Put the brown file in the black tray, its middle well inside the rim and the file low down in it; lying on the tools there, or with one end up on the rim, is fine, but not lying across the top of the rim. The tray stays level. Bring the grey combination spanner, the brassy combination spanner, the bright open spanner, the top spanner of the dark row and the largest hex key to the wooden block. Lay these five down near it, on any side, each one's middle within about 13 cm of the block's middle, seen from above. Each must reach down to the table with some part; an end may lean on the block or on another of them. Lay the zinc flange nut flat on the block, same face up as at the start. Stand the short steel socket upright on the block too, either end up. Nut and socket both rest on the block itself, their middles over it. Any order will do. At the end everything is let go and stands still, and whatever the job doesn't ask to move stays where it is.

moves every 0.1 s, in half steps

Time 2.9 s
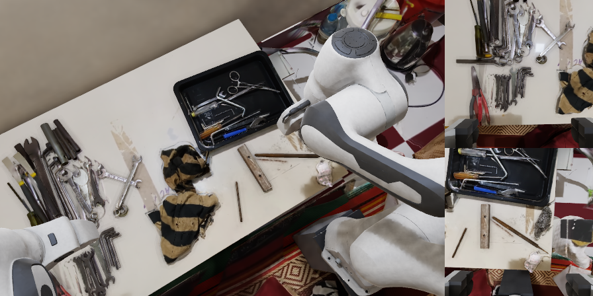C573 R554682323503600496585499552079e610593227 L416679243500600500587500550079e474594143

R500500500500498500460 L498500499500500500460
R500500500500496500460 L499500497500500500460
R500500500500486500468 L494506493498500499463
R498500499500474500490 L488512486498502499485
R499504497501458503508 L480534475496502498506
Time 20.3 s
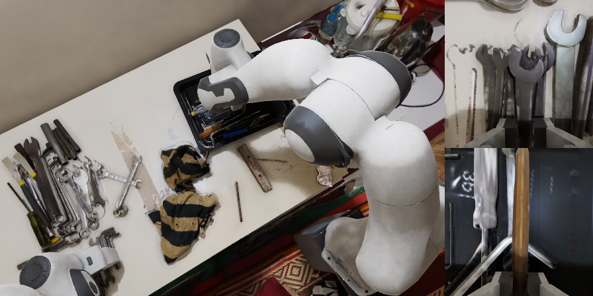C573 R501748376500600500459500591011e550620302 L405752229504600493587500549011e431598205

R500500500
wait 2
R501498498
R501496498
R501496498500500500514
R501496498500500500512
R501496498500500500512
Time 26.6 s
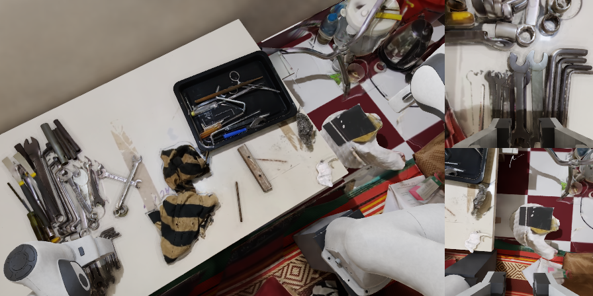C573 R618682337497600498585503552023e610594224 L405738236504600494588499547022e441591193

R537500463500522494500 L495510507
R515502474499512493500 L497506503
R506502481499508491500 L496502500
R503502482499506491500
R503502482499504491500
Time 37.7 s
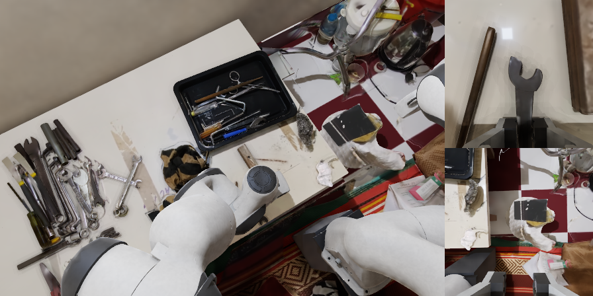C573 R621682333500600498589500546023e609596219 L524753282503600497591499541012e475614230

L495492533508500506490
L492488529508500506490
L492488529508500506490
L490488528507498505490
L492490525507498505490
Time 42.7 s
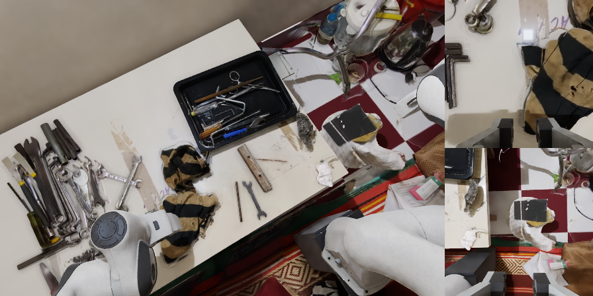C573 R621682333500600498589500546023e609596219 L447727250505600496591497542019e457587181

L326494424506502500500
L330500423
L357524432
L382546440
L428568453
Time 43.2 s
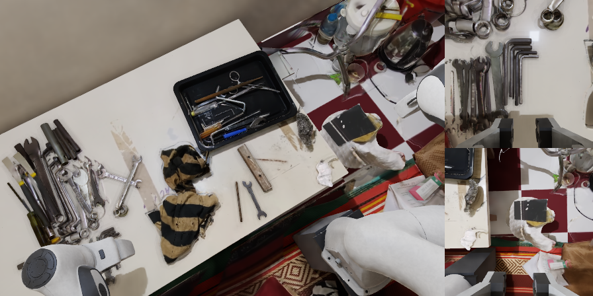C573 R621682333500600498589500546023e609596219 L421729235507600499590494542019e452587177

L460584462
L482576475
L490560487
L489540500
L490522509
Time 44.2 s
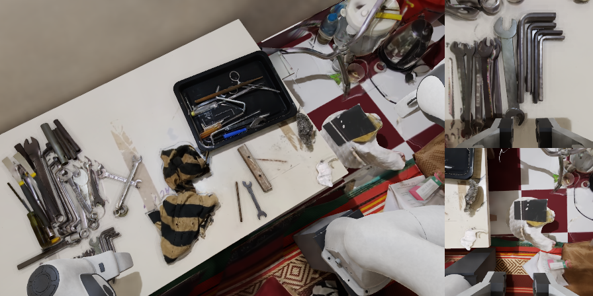C573 R621682333500600499589500546023e609596219 L418739230506600499591495541019e446590191

L493508512
L497506507
L499504502
hold
hold
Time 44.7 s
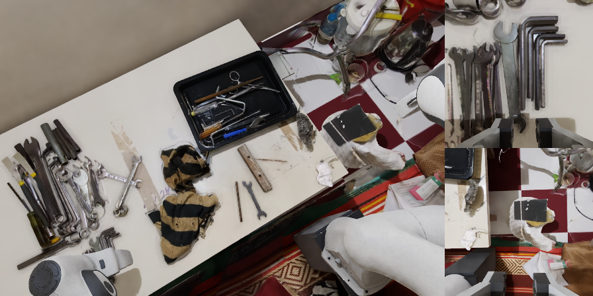C573 R621682333500600499589500546023e609596219 L417741231505600498591496540019e445590193

hold
hold
hold
hold
hold
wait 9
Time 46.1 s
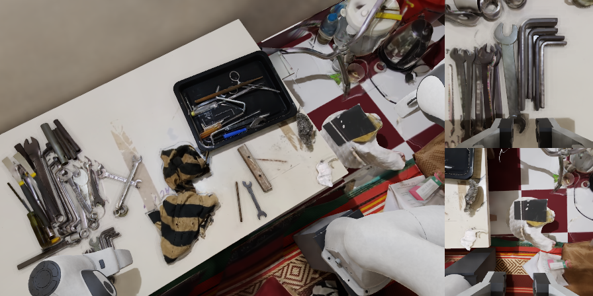C573 R621682333500600499589500546023e609596219 L417740231505600498591496541019e445590193

hold
hold
hold
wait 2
L498514499502498501500
L499528497506498502500
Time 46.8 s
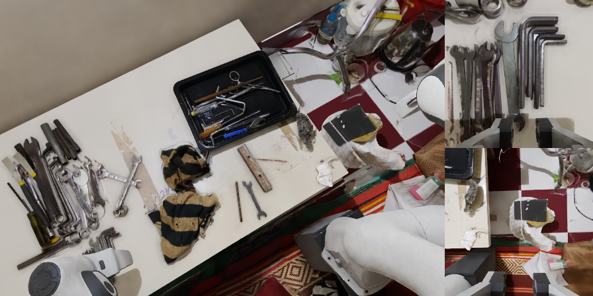C573 R621682333500600499589500546023e609596219 L418740231505600500590496543019e445590194

L499544497506500502500
L495558496
L491562501
L490560509
L490548513
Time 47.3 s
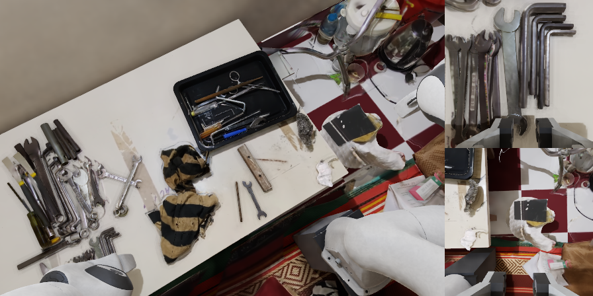C573 R621682333500600499589500546023e609596219 L418746229503600502590497543019e441594201

L494536515
L495526513
L496520514
L497516512
L496516509
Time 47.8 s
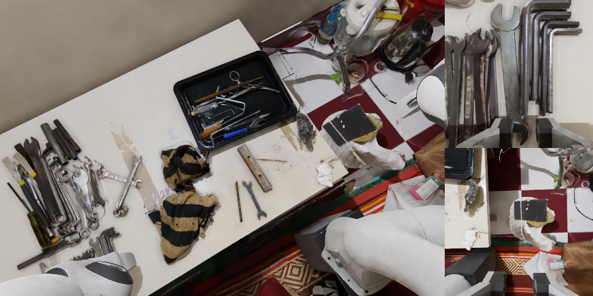C573 R621682333500600499589500546023e609596219 L418748229503600501590496543019e438596204

L497516507
L496514505
L498508504
hold
hold
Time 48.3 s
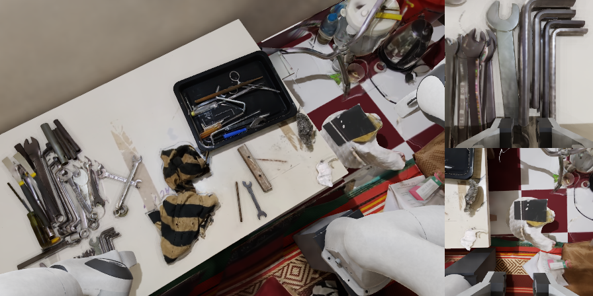C573 R621682333500600499589500546023e609596219 L418750230504600501591496542019e435598207

L501496498
L501496498
L501496498
L501496498
L501496498
L501496498
L501496498
L501496498
L501496498
L501496498
L501496498
L501496498
L502496496
L503498497
hold
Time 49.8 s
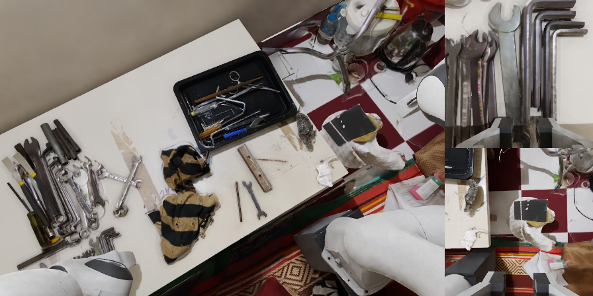C573 R621682333500600499589500546023e609596219 L417749230504600501591496542019e435597206

L502504501
L502508501
L501512503
L500516500
L498520499
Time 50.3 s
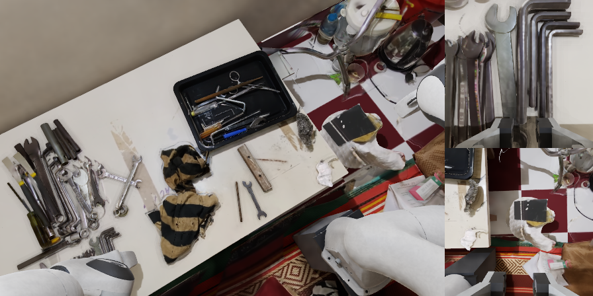C573 R621682333500600499589500546023e609596219 L418749231503600502591496541019e435597206

L496524498
L496526498
L496526498e449528518
L497522503
L496520505
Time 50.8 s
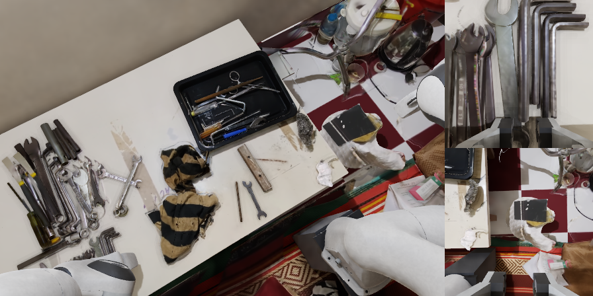C573 R621682333500600499589500546023e609596219 L418751229503600501591497541019e432599207

L495518507e464520513
L494516508
L494516508
L497516507e467518512
L497514507
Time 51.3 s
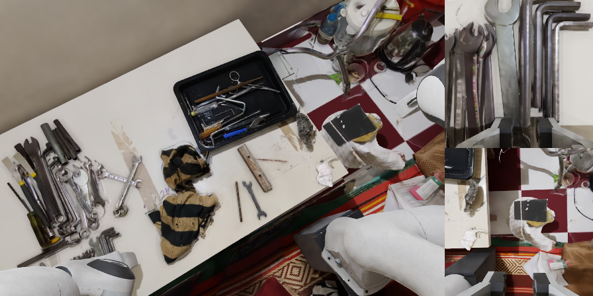C573 R621682333500600499589500546023e609596219 L418752230504600501591496542019e430600207

L498510504
L499504502
L500500500
hold
hold
hold
L500500500500500500500
L499500502500498500500
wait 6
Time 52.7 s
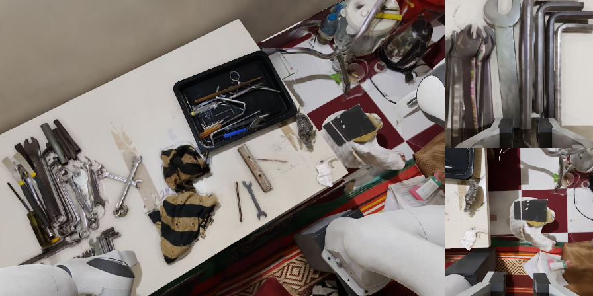C573 R621682333500600499589500546023e609596219 L417753231504600501591496542019e429601208

L500500500500498500481
L500500500500498500481
L501494498500498500491e498500499
L502494496500498500491
L503494497500498500491e498500499
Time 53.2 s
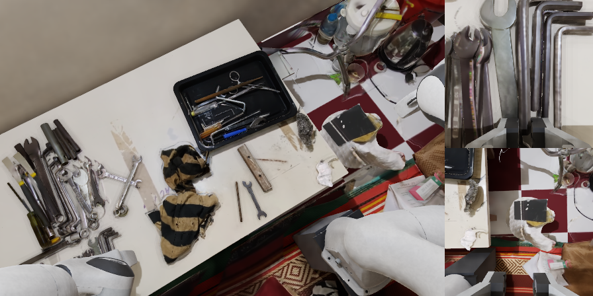C573 R621682333500600499589500546023e609596219 L417753231504600502590496543010e429601208

L502494496e498500499
L502494496e498500499
L503494497e498500499
L503494497e498500499
L503494497e498500499
L503494499e498500499
L503494499e498500499
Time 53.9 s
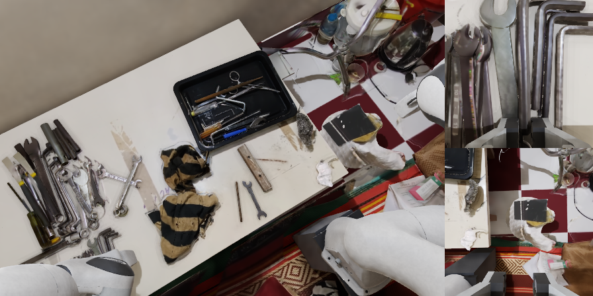C573 R621682333500600499589500546023e609596219 L417753231503600501590496544010e429601208

L503494499e498500499
L503494499e498500499
L502494501e496500498
L501494503e496502498
L499494502e494502498
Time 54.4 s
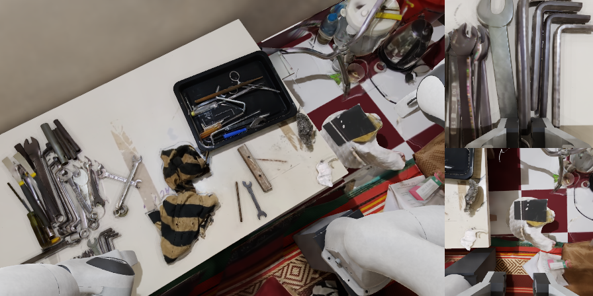C573 R621682333500600499589500546023e609596219 L418752231504600501590496543010e429600208

L498496499e494502500
Le491504501
Le488504502
Le488506502
Le488506502
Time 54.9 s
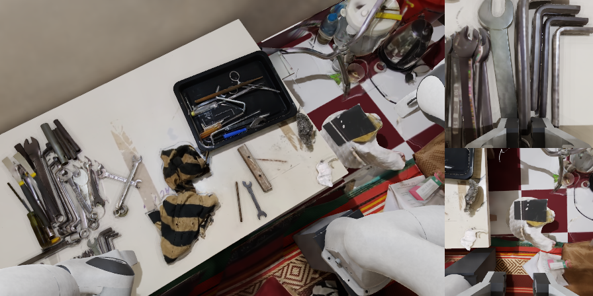C573 R621682333500600499589500546023e609596219 L417752231504600502590496543010e430600208

Le488506502
Le488506502
Le488506504
Le488506504
L499494502
L499488502
L495456507
L492424514
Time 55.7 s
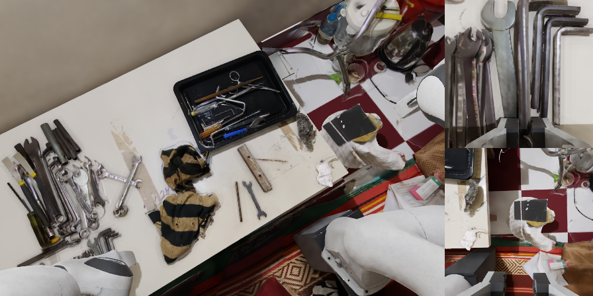C573 R621682333500600499589500546023e609596219 L416751230504600501590496542010e433598206

L496384531e617420349
L502350546e602420289
L534348555e589432279
L558350559502496501491e580446284
L603378571e570464332
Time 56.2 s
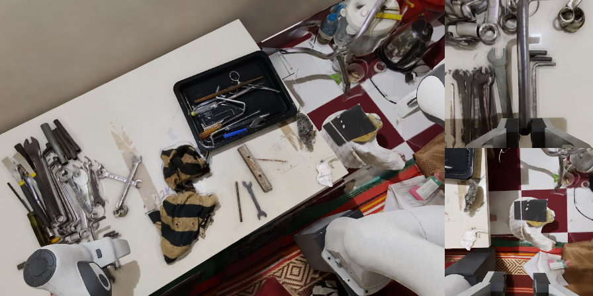C573 R621682333500600499589500546023e609596219 L418734239505600500591496541010e447589189

L641410584503498503491e558480392
L669450589
L678482589
L675500590498500499491
L673506595
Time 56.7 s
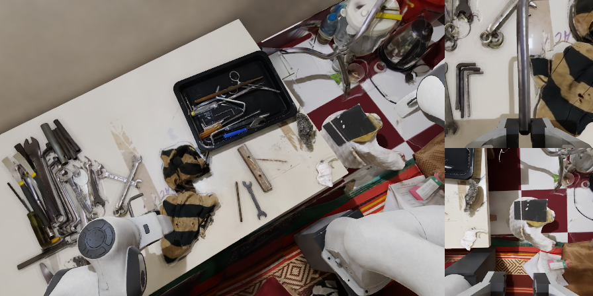C573 R621682333500600499589500546023e609596219 L448724254502600502592497538010e456587178

L673510604498498499491
L676514608496498498491
L681516607497500497491
L683520608
L682522610
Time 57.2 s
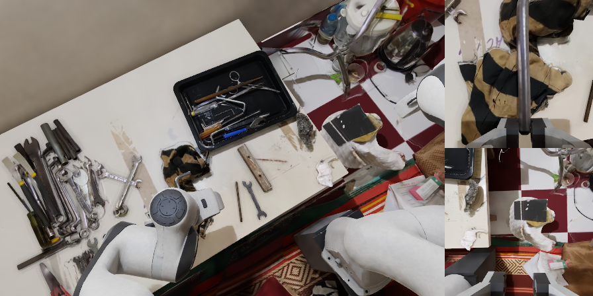C573 R621682333500600499589500546023e609596219 L480722269502600504593496536010e461589189

L681522612494500498491
L681524616494500498491
L682526621
L682528625494500498491
L681530627
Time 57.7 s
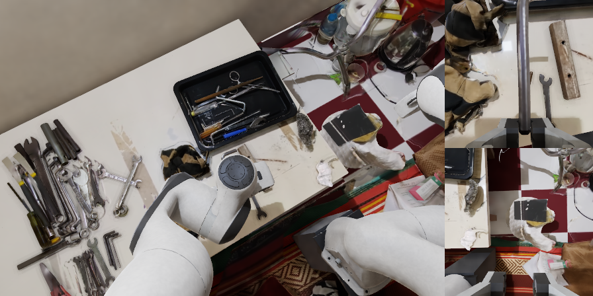C573 R621682333500600499589500546023e609596219 L512721286503600503594496534010e468595206

L681534629
L681538629496500500491
L668550623
L654562615
L618584596
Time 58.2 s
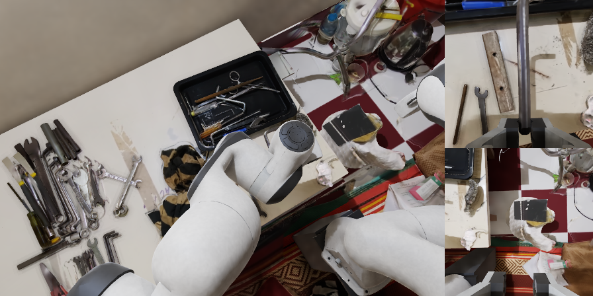C573 R621682333500600499589500546023e609596219 L541723303504600502595495532010e479608222

L586602579
L551618556
L529624540
L516620530
L513612525
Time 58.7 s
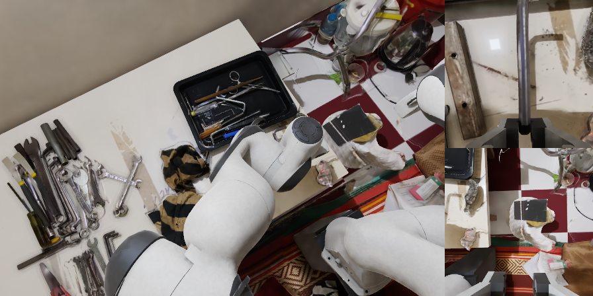C573 R621682333500600499589500546023e609596219 L548738308503600499594497533010e486621232

L514594523
L515580521
L514560519
L514544519
L512534518
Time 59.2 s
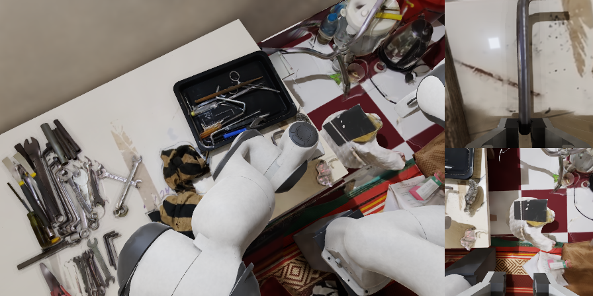C573 R621682333500600499589500546023e609596219 L548747309503600499594497533010e488627235

L510528517
L509528515
L509530515
L509528510
L508522508
